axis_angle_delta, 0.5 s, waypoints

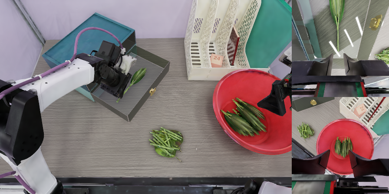R 280 -362 215, 56 48 -68, 64 -77 -2, 71. L 382 133 72, 34 -23 -91, -54 -84 1, 34. Camera -7 4 707, 50 2 -86, 1 -100 -2

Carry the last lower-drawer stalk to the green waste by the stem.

right gripper: 7.2
left position: 1.0 -0.4 -4.7; rotation: 0.99 -0.11 0.04 0.3; gripper: 3.4
